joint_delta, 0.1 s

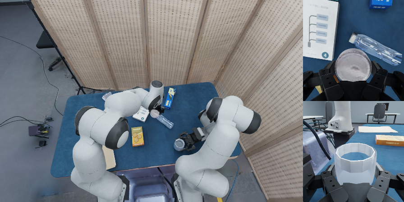R joints -32 32 1 -141 39 99 140, 244 -223 52, -32 92 -24, 95 32 -1, 70. L joints -24 16 -9 -122 4 136 -64, 476 -58 142, -2 2 -100, -30 -95 -2, 68. Camera -106 -13 1163, 56 -2 -83, -4 -100 -1

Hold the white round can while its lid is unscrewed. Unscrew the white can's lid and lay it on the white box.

R531447532447537523513460 L532503508504498508595460
